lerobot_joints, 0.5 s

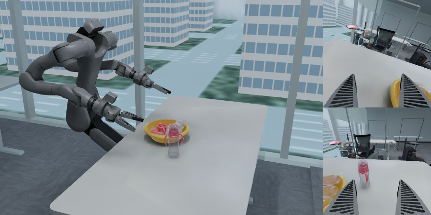R joints -138 2 14 -161 8 -24 12, 368 -258 193, 93 7 -36, 8 -100 0, 115. L joints 142 -18 -11 -168 -17 31 -11, 350 265 203, 92 1 -38, 13 -95 29, 119. Camera 1001 -1674 848, -32 88 -34, 94 34 0
{"right_j1.pos": -138.2, "right_j2.pos": 2.2, "right_j3.pos": 13.9, "right_j4.pos": -161.5, "right_j5.pos": 7.8, "right_j6.pos": -24.1, "right_j7.pos": 12.3, "right_grip.pos": 96, "left_j1.pos": 142.0, "left_j2.pos": -17.8, "left_j3.pos": -10.5, "left_j4.pos": -167.7, "left_j5.pos": -16.8, "left_j6.pos": 31.5, "left_j7.pos": -11.4, "left_grip.pos": 99}

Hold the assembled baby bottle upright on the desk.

{"right_j1.pos": -128.0, "right_j2.pos": -4.0, "right_j3.pos": 15.3, "right_j4.pos": -146.7, "right_j5.pos": 8.5, "right_j6.pos": -19.3, "right_j7.pos": 18.7, "right_grip.pos": 89, "left_j1.pos": 142.0, "left_j2.pos": -17.8, "left_j3.pos": -10.5, "left_j4.pos": -167.7, "left_j5.pos": -16.8, "left_j6.pos": 31.5, "left_j7.pos": -11.4, "left_grip.pos": 99}
